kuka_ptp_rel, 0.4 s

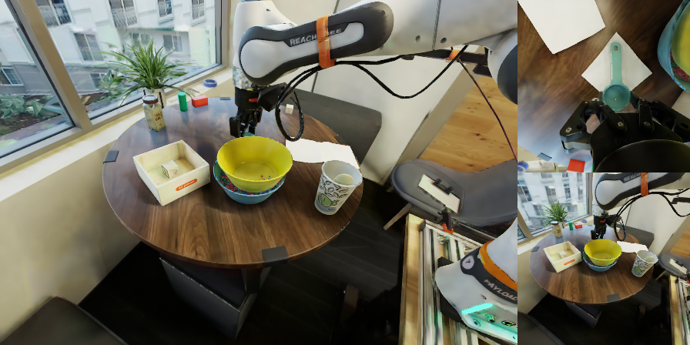R joints 11 34 -12 -79 7 113 -3, 718 19 35, -1 -1 -100, 0 100 -1, 63. Camera 416 512 413, 33 -67 -66, -85 -51 10

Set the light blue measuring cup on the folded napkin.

PTP_REL {A1 0.09, A2 -0.32, A3 -0.03, A4 -0.54, A5 0.02, A6 0.31, A7 0.17}
GRIP(73.8)
